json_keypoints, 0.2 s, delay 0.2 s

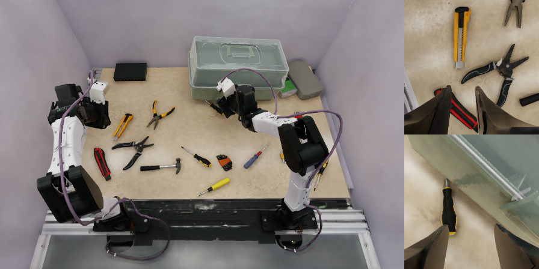R 482 -101 103, 78 43 -46, 59 -75 29, 54. L 338 377 185, 62 -17 -77, -26 -96 0, 30. Camera -161 15 972, 48 -1 -88, -1 -100 0
{"right": {"points": [389.2, -153.0, 158.0, 460.5, -73.5, 92.0, 504.0, -128.9, 113.2]}, "left": {"points": [263.4, 397.1, 276.7, 331.0, 352.9, 184.5, 344.2, 401.3, 184.6]}}

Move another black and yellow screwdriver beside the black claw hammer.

{"right": {"points": [402.2, -137.0, 145.1, 468.0, -55.1, 76.2, 515.9, -106.9, 100.9]}, "left": {"points": [263.2, 397.0, 276.9, 330.7, 353.0, 184.6, 343.9, 401.0, 184.7]}}
